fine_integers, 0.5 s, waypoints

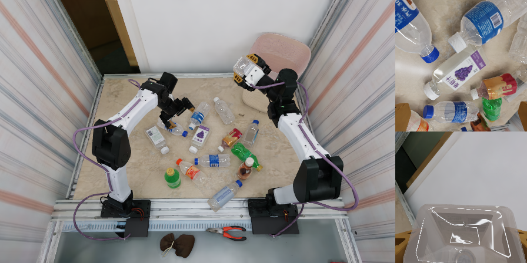R 434 -164 391, 77 63 5, 43 -58 70, 62. L 360 70 160, 8 -43 -90, 49 -77 41, 91. Camera -166 0 962, 49 0 -87, -1 -100 -1
43429,-16411,39106,15834,14153,22298,6188,35998,7044,15983,25939,7100,-463,9059

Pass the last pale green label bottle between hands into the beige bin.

43094,-16427,40572,15343,14064,22463,5670,30487,12959,15076,28465,8630,-334,9260
